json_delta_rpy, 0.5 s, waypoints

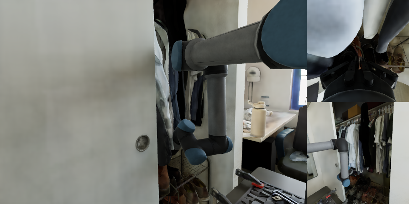R 641 -25 -25, 57 10 -82, 7 -100 -7, 9. Camera 30 474 405, 80 -59 -12, -60 -80 -3

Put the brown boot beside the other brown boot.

{"arm": {"position": {"x": 74.8, "y": 13.1, "z": -53.7}, "rotation": {"roll": 0.1, "pitch": 0.8, "yaw": 0.6}, "grip": 0.00}}
